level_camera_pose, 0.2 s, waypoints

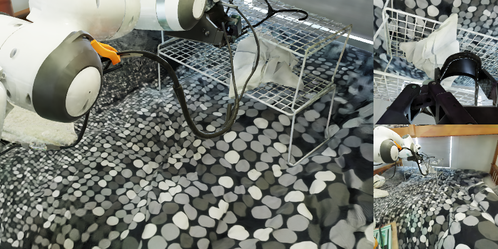R 93 508 1099, 36 79 50, -86 7 51, 55. Camera 898, 0 58 81, 100 0 0
R523627525536579550414507551055

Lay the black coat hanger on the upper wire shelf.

R531630532538581545418507556014
